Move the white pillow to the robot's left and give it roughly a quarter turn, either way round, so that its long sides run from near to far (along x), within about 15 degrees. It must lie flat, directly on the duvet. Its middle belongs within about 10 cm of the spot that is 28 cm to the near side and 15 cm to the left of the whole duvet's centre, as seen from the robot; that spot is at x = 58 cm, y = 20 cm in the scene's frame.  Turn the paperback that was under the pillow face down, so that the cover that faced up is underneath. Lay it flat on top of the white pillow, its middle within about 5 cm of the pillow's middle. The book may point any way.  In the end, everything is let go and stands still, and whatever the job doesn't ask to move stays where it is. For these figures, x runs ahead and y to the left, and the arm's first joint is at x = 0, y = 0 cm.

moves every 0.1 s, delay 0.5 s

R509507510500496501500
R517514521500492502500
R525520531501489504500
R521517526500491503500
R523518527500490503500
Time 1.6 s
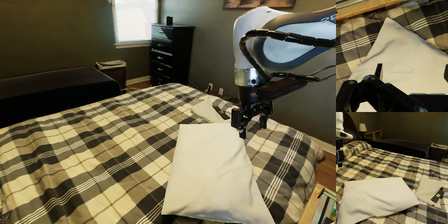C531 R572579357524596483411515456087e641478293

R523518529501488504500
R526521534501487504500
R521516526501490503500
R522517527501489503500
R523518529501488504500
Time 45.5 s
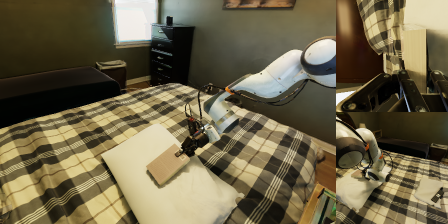C531 R516639390421530446524595519024e623525377

R500496499
R501497500
R501498500
R501498500
hold
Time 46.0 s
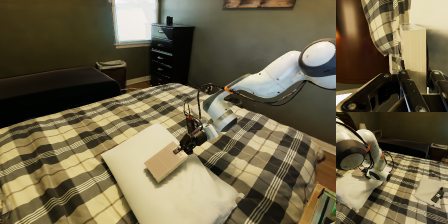C531 R514637391421526445522596514024e623527378

R501500498
R501500497
R501500497
R500500498
hold
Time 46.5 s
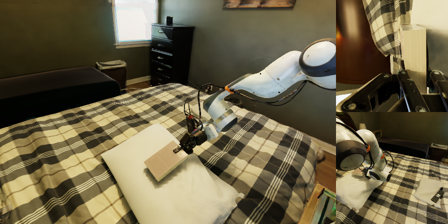C531 R514636392420526445522597514024e623527378

hold
hold
hold
R500503501
R500506501
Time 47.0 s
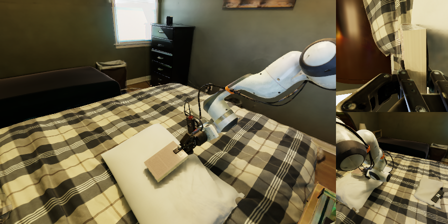C531 R514636391420525445522597513024e624527378

R500508501
R500511501
R500514501
R500515502
R500517503
R500518504
R500517505
R499518505
R499518506
R498518506503499500490
R498519506503499500490
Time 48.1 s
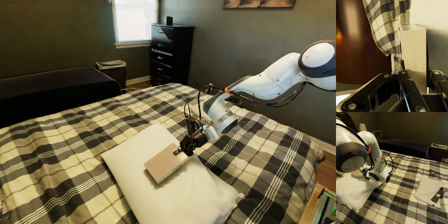C531 R514638390420525445522597512024e624528379

R498520505503499500490
R499520505503499500490
R499519505
R500500500500500500490
R500500500
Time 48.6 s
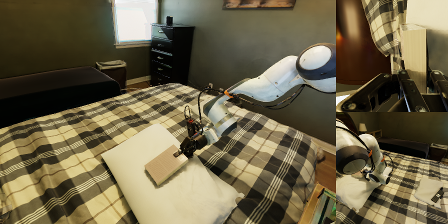C531 R514641390420524446522597511024e624530380

hold
hold
R501500500
R501499500
R501498500500500500522
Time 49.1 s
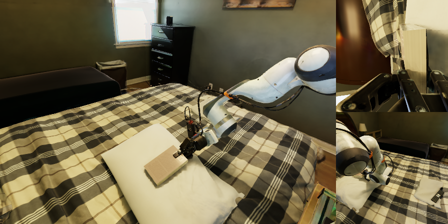C531 R514642390419524446521597512024e624531380

R501497500500500500522
R503496501500500500540
R507498503501500499536
R512501506501500498533
R517504509501500498524
R523508512501500497515
R529512515501500496507
R533514516501499496500
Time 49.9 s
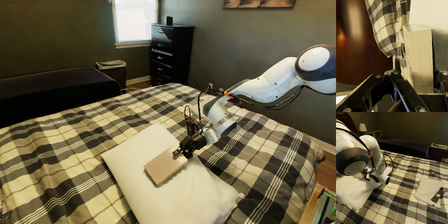C531 R513639390419522446519598511050e624531380

R533509515501498497500
R533504517501497497500
R533499518502497496500
R534486520504497493500
R536475522506496491500
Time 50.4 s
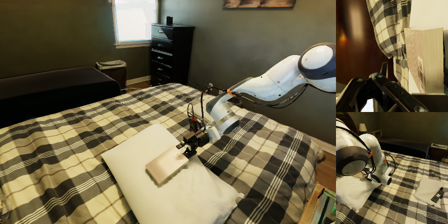C531 R518638395418521447519598511074e627529380

R539465522507496488500
R541460520508496487500
R543458517508496486500
R545459516508496486500
R534473508505497489500
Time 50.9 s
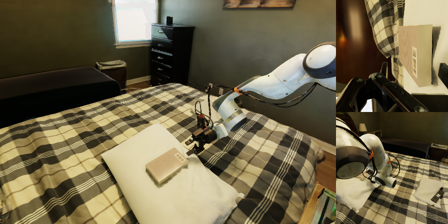C531 R529636403418524448521597513075e632526378

R523487501503497492500
R514500495501498494500
R509507493500498496500
R507509494500498496500
R507508497500498496500
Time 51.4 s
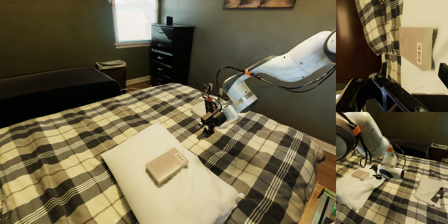C531 R541620413422538450531592522075e634513371

R505506499500498497500
R502503500
hold
R498500501
R498499502
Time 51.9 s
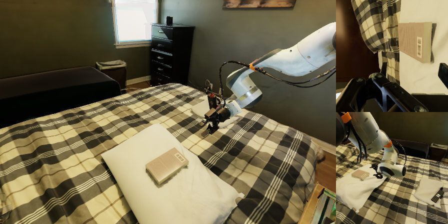C531 R544618411424541449534591523075e634508368

R499499503
R499498503
R500499502
hold
hold
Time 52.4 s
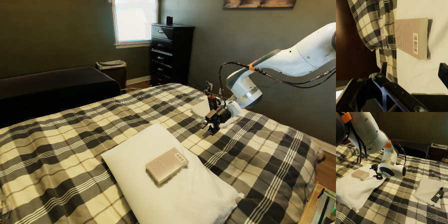C531 R545620411426542448535591523075e634508368

hold
hold
hold
hold
hold
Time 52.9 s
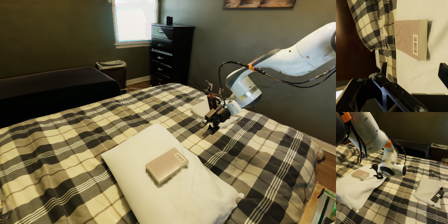C531 R545620411426543448536590524075e634508368

hold
hold
hold
hold
hold
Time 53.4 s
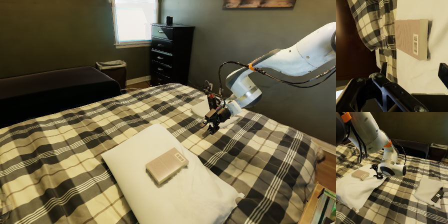C531 R545619411426542448535591523075e634508368

hold
hold
hold
hold
hold
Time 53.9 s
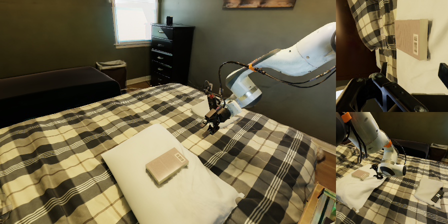C531 R545619411426542448535591523075e634508368

done
